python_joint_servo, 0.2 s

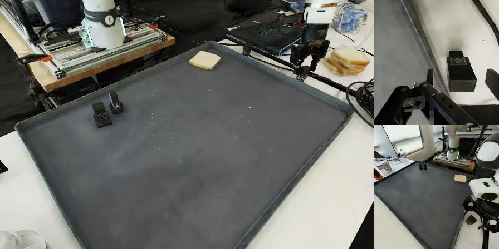R joints 34 55 -1 -73 -15 135 63, 672 401 38, 19 -7 -98, 33 94 0, 70. Camera 893 -380 466, -50 48 -72, 67 74 3
arm.servo_j([0.586, 0.955, -0.016, -1.271, -0.261, 2.359, 1.101])
arm.gripper.move(0.070)

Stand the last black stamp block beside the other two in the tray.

arm.servo_j([0.586, 0.949, -0.015, -1.276, -0.260, 2.358, 1.101])
arm.gripper.move(0.069)
